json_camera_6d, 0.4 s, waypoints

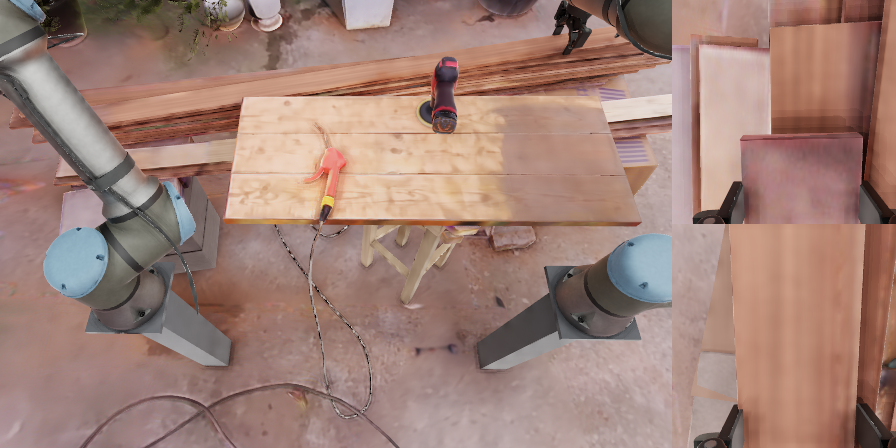R 681 -544 1271, 2 45 89, 18 88 -45, 73. L -735 -296 1185, 2 45 89, -18 -88 45, 73. Camera 1595, -2 -45 -89
{"right": {"position": [0.681, -0.544, 1.271], "rotation": [0.984, -0.170, 0.062, 0.179, 0.877, -0.445], "gripper": 0.073}, "left": {"position": [-0.735, -0.296, 1.185], "rotation": [-0.984, 0.169, -0.062, -0.179, -0.875, 0.450], "gripper": 0.073}}

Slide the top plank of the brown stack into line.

{"right": {"position": [0.618, -0.535, 1.258], "rotation": [0.989, -0.142, 0.048, 0.149, 0.880, -0.450], "gripper": 0.064}, "left": {"position": [-0.805, -0.329, 1.194], "rotation": [-0.989, 0.143, -0.049, -0.149, -0.879, 0.454], "gripper": 0.064}}
